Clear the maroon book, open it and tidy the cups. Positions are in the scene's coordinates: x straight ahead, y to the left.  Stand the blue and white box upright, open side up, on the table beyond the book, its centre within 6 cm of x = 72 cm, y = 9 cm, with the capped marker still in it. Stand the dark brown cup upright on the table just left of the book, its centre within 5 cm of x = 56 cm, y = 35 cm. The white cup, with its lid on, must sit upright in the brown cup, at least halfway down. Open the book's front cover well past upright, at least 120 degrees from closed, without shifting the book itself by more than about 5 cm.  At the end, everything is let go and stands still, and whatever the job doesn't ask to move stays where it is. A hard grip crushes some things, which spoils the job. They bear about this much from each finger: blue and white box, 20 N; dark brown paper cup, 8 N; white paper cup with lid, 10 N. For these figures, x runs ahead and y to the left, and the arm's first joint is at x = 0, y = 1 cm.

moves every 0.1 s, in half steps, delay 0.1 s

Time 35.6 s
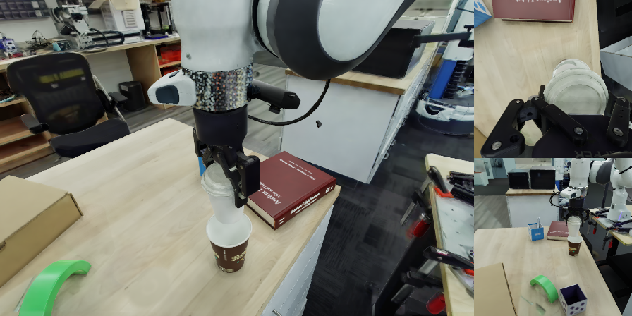C535 R496577327501600503563502423081e606469345

R498488474492500500500
R492488477492502500500
R489488480492502500500
R489490480492500500500
R489490480492500500500
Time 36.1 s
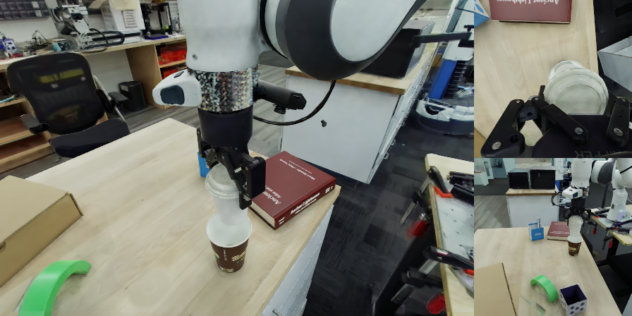C535 R498577326501600503563502422081e608468345

R489490483493500501500
R489490488
R489494494
R492498497
R494502500
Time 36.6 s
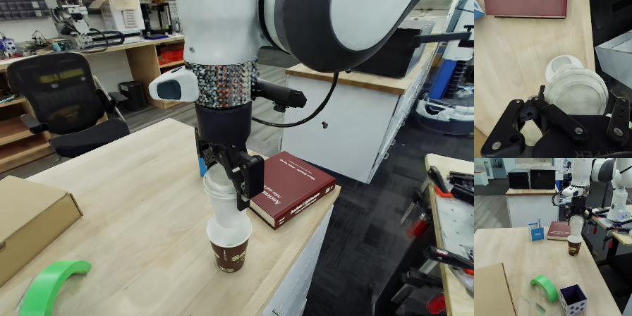C535 R497575324500600500562500422081e608468345

R497504500
R497506500
R499506499
R499504499
hold
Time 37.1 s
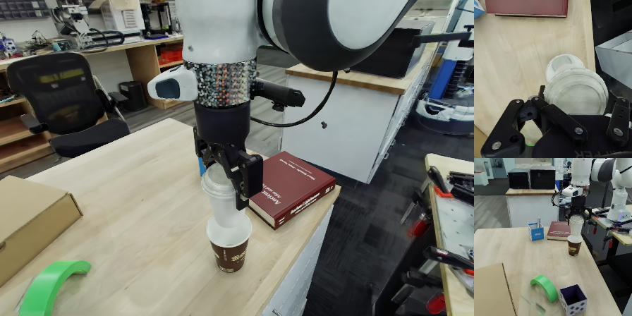C535 R496576324500600500563500422081e607468345

hold
hold
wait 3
R499518501
R497534503
R494560503
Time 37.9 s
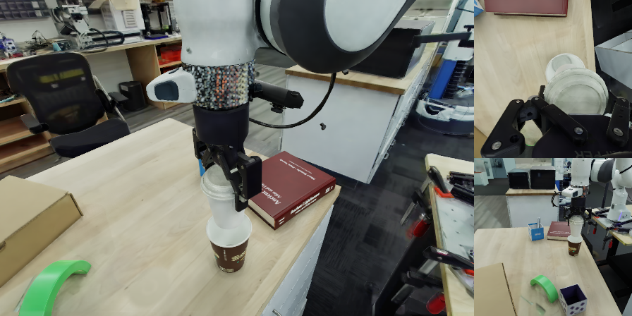C535 R496576324500600500563499422081e606469346

R490574504
R486566505
R486560508504500504500
R486550508505500506500
R486534508505500506500
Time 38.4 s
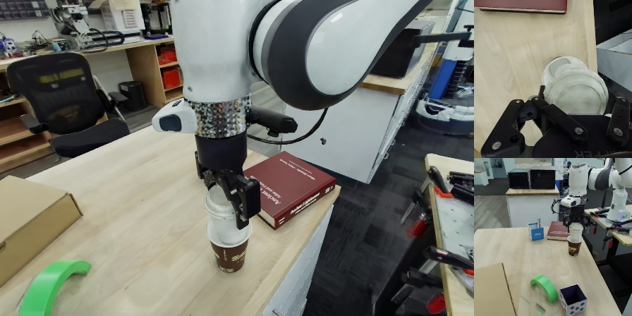C535 R496587323503600497563496423081e602473347

R487530507505500506500
R488528508507500507500
R488528508507502507500
R490524507508502506500
R491524508507502504500
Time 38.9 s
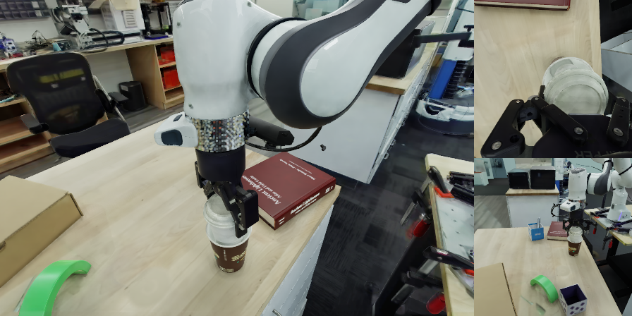C535 R496592323503600497564496423081e600475348

R491524508507502504500
R491524508505502506500
R488522508507502507500
R490518507507502507500
R491512508507502507500
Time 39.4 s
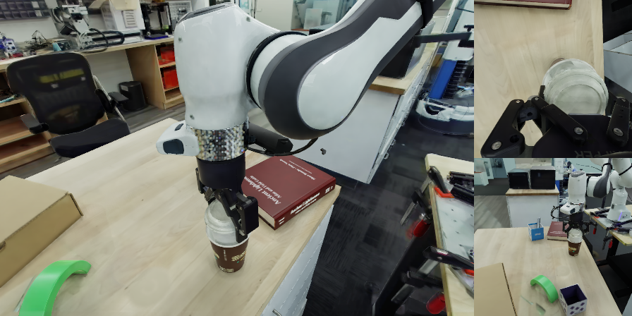C535 R496596323503600497564496423081e599476348

R493508507505504506500
R493506507507504504500
R494504508507504504507
R493504507507504504507
R494502505505502506505
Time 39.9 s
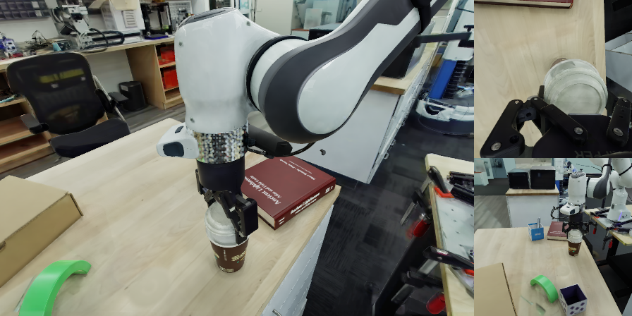C535 R495597323503600498564497423086e598477348

R497502503
hold
R504502504
R506500503
R506498503
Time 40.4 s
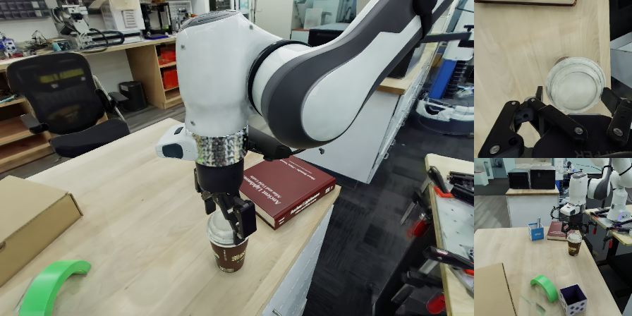C535 R494597324500600500563500422088e598477347

R504498502
R504496502
R504496502
R504494502
R501494501
R501496501
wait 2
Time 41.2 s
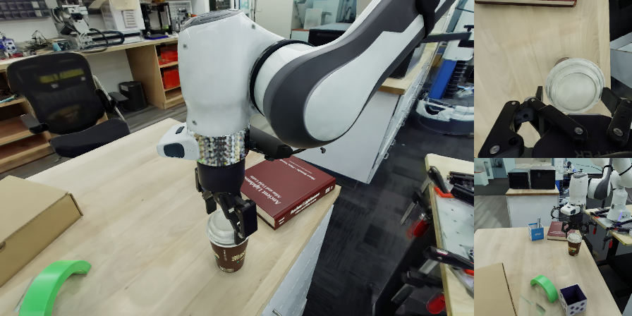C535 R495597324500600500563500423088e599476347

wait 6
R500480497
R500460497
R504424507
R511392512496500496500
R526408536490500490500
R536434557485498487500
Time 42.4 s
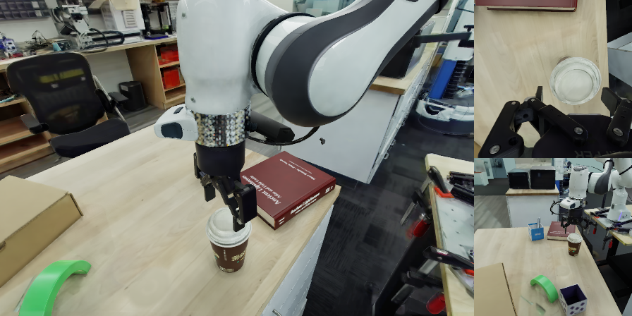C535 R494588326499600501562501422088e602473347

R541466574482498484500
R545492578479498484500
R548502575478498482500
R547502571477496484500
R547496568478496485500
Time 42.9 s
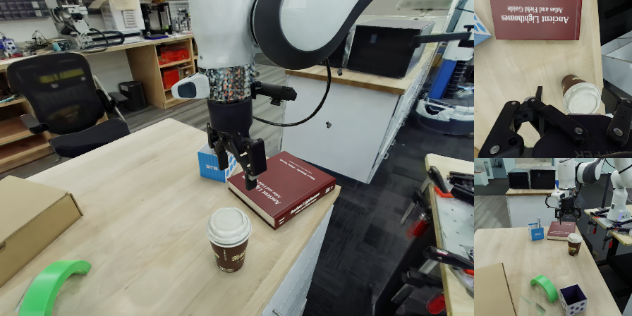C535 R501582343507599493561490421088e607469352

R544494565478496485500
R543492567478496485500
R540490567476496486500
R536488568476498486500
R533490571475498488500
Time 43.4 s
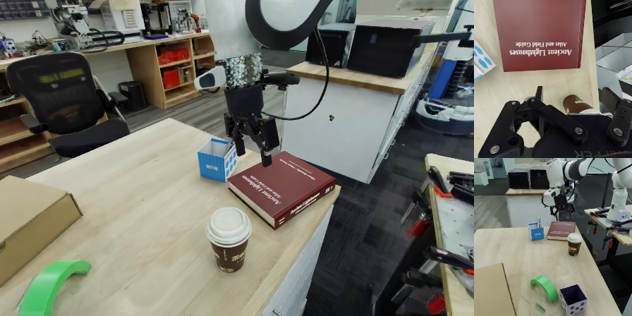C535 R511582359516597483559477423088e610469359

R529494572475498488500
R526502572475496488500
R521508570475496488500
R517522569476498489500
R515532566476498489500
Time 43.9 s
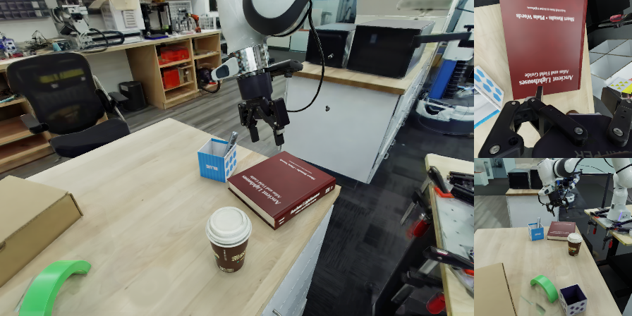C535 R520582376524594474556465425088e611471366

R513540564476498492500
R510552561478498494500
R509560557480498494500
R508564553482498495500
R499548534486496497500
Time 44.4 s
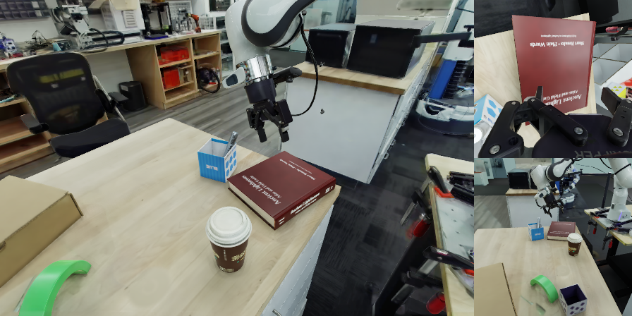C535 R526590390529590467553456428088e609477374

R497546530487496498500
R495540527490496498500
R496538528490494498500
R499536528493494498500
R498534527493494498500
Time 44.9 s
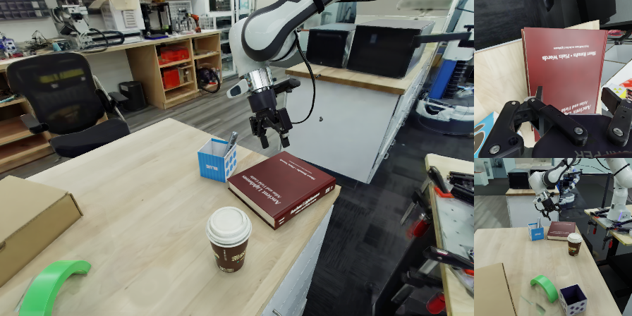C535 R528599396530588463552453429088e606483379

R496528520493496498500
R494522517493496498500
R495520515494496500500
R495520515494494500500
R495520515494494500500
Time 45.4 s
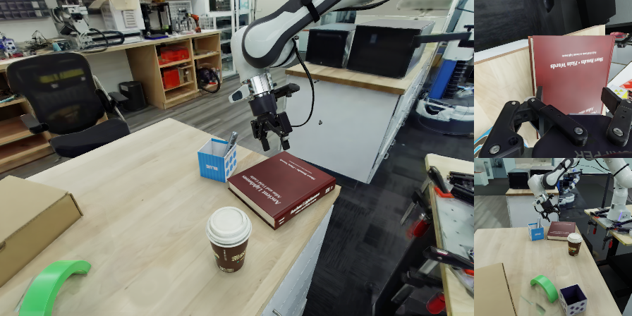C535 R530603399530587462552452430088e605486381

R495520515494494500500
R494518514494496500500
R493514510494496500500
R491510508494496500500
R490508504494494500500
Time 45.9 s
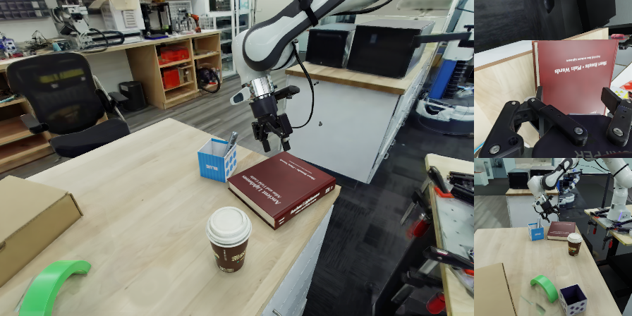C535 R530605400531587462552451430088e605487382

R490508504494494500500
R491506503
R493506501
R494504500
R497500497
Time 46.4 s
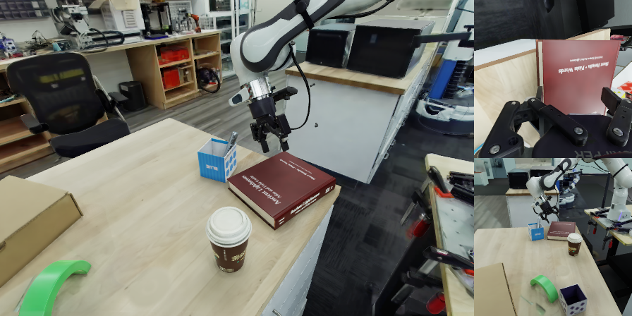C535 R529606401531586460553449432088e604490383

hold
R500496497
hold
hold
R503498500
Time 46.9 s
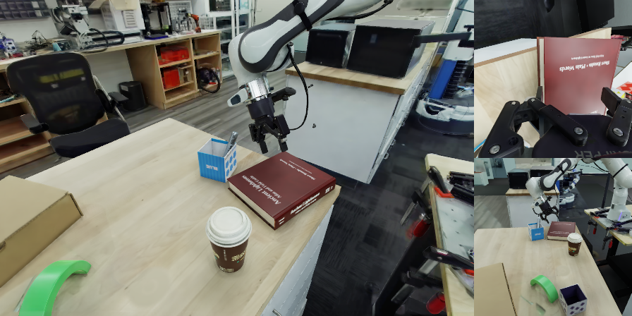C535 R529606401532586460554449433088e603490383

R503498500
R503498500
R503498500
R503498500
R503498500
R503498500
R503498500
R503498500
R503498500
R503498500
R503498500
R504500499
R504500499
R504500499
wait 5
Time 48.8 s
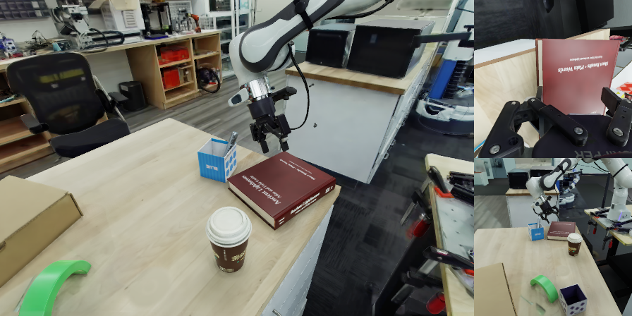C535 R529605401532586460554449433088e604490383

hold
R496520504
R493538507
R493550507
R488560505
R489554502
R487544501
R489530500
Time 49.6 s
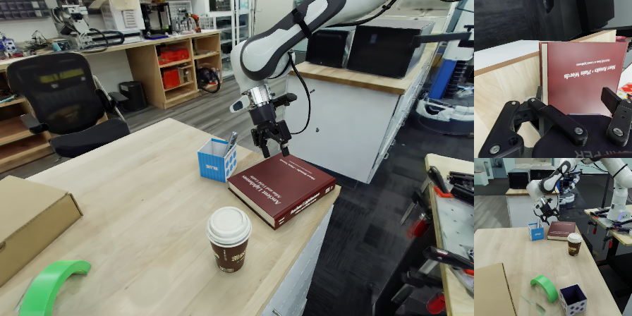C535 R531611401532586460553448432088e603492384

R489520497
R495516491
R499514484
R506512478
R511506471
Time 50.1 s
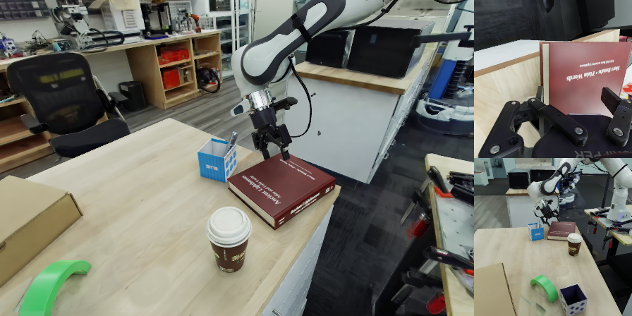C535 R531614400532586460553448433088e603493384

R514500468
R514498468
R514496468
R512494469
R511492471
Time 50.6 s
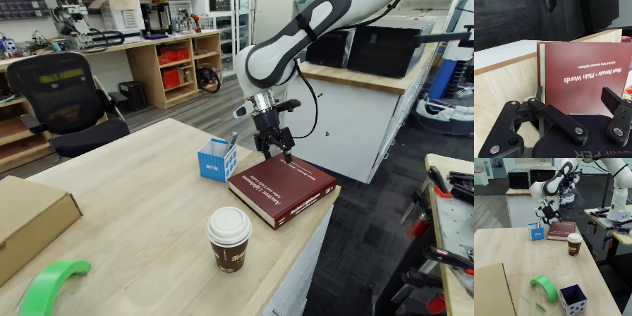C535 R532614399531587462554451431088e604490383

R510490472
R510484472
R508480473
R508472473
R507466475
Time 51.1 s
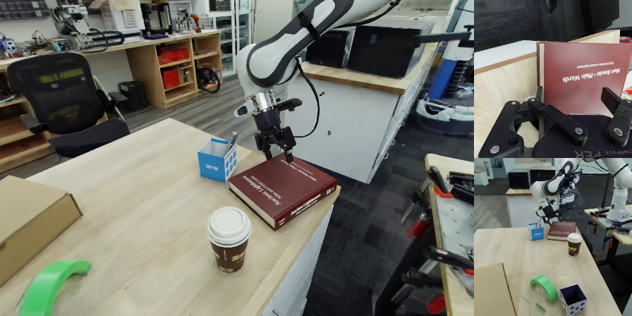C535 R533613398531587463554452431088e605488382

R508456473
R507448472494502497500
R510438466494502497500
R513430464493502498500
R519420458493502498500
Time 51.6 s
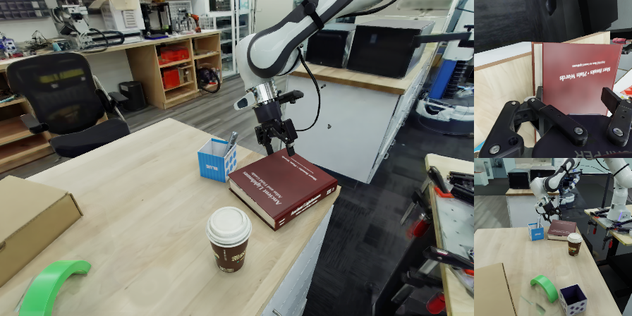C535 R533606398531588464554453431088e607484380

R522414453492502497500
R530406442492502497500
R538400432492502497500
R551396417490502498500
R561390407493502498500
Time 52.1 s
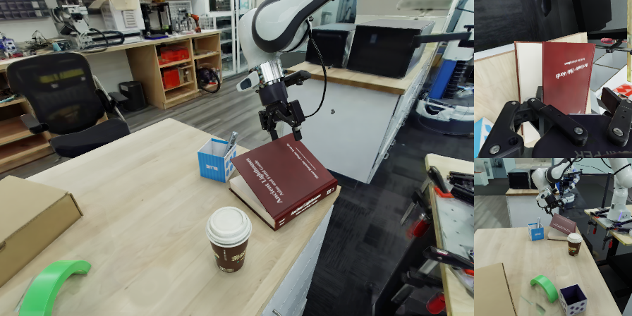C535 R536591394531588464554452431088e613475374

R575396395493502498500
R583402387
R582424391
R577442398
R573456405
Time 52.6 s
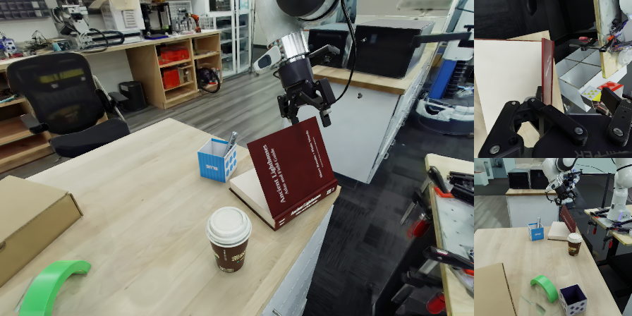C535 R548574377533587462553450432088e625461361

R551472431
R548482434
R546490430
R550494421497500506500
R535496438498498507500
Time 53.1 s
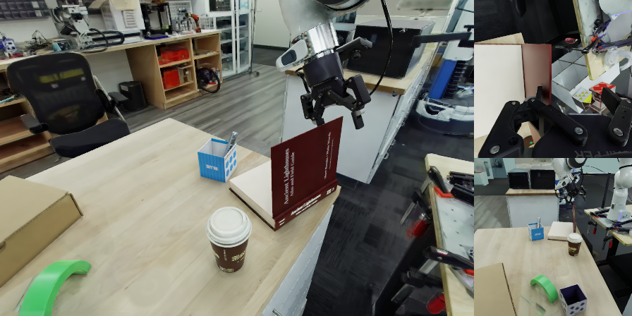C535 R560570365534586461551448431088e634455349

R533502436500498508500
R535510432498498510500
R538516426497498508500
R541526424497498508500
R541534424498496510500
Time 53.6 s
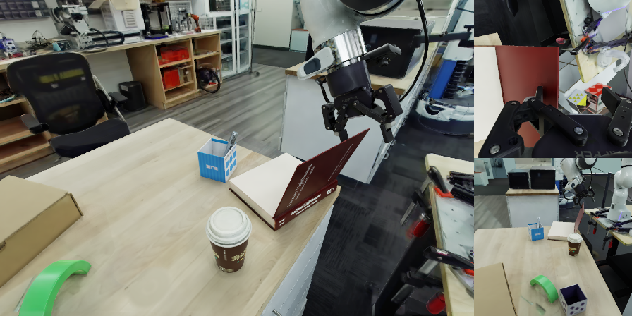C535 R570572353535585461550448431088e642452340

R535534432498496510500
R531538436498496510500
R526542440500498508500
R516536452498498510500
R507528463497498508500
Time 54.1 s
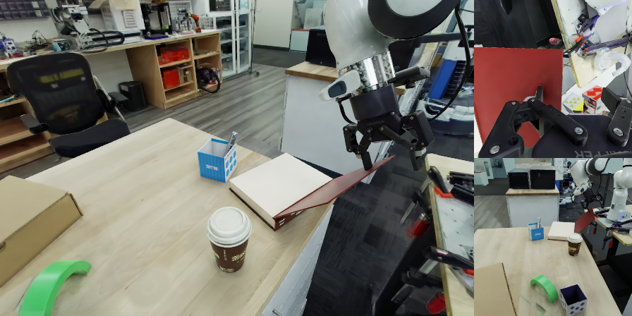C535 R579580342534586461551448431088e647452333

R491500478497498508500
R479474489497498508500
R466436502497496508500
R461404508497496508500
R460388510496498507500
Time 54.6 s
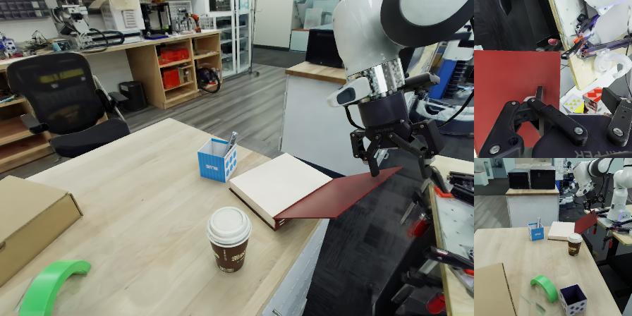C535 R581580340534586462551449431088e650452331

R463388513496498507500
R470418509497496506500
R477448505
R482472501
R486482499
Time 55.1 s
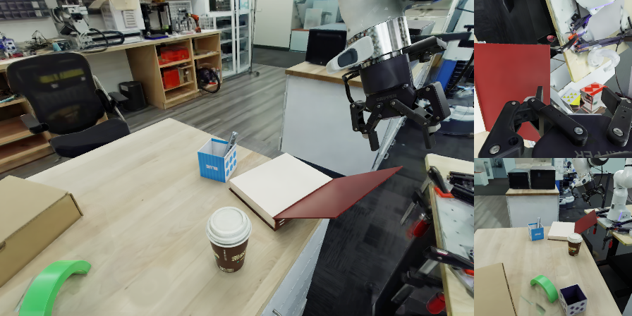C535 R578566342531587462552451430088e655452327

R486484499
R484486501
R487490501
R491496503
R496502501
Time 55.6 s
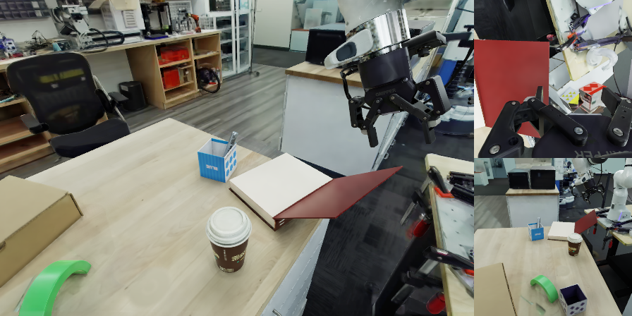C535 R576564342531587462553451431088e655452327

R499504501
hold
hold
hold
hold
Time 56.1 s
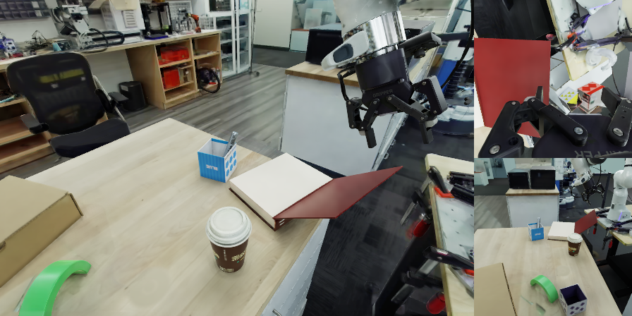C535 R576564342532586461554449432088e654451328

hold
hold
hold
hold
hold
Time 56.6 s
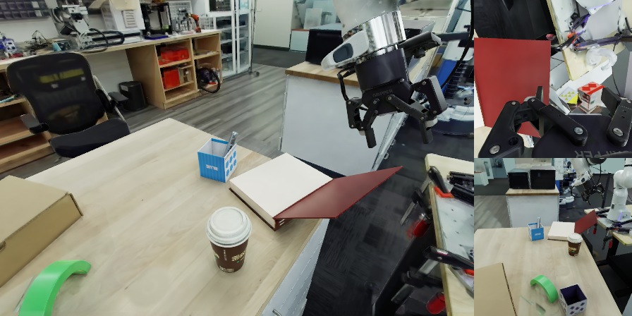C535 R576564342532586461554450432088e654451328

hold
hold
hold
hold
hold
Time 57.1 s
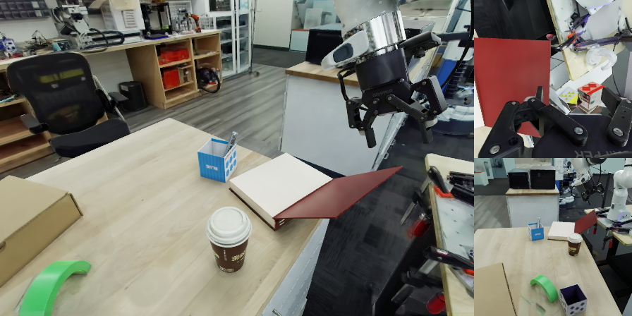C535 R576564342532586461554450432088e654451328

done
